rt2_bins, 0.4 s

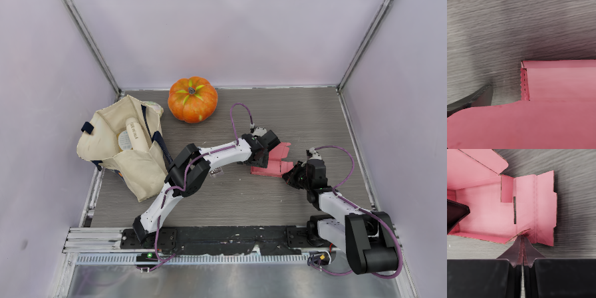R 244 -232 18, 72 26 -64, -14 -85 -51, 0. L 308 -94 20, 46 -5 -89, -16 -99 -3, 70. Camera -168 12 962, 50 1 -87, -1 -100 -2

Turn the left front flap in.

0 129 129 128 129 129 128 255 128 128 128 128 128 128 51
